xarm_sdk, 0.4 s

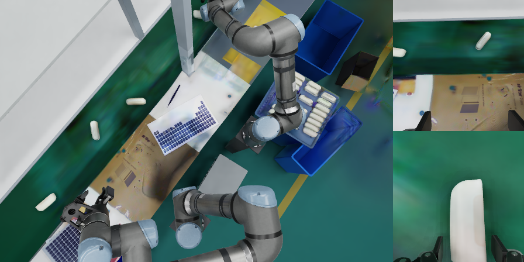R 669 -730 19, 30 18 -94, 52 -85 0, 60. L 377 352 422, 50 -1 -87, -2 -100 0, 88. Camera 159 39 1256, 9 -12 -99, -80 -60 0
right.set_servo_cartesian([668.6, -730.0, 18.9, -180.0, -20.6, 31.5])
right.set_gripper_position(581)
left.set_servo_cartesian([376.7, 352.3, 422.2, -179.9, -29.8, -1.2])
left.set_gripper_position(850)

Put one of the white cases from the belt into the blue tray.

right.set_servo_cartesian([668.4, -729.2, 17.7, -180.0, -20.6, 31.4])
right.set_gripper_position(4)
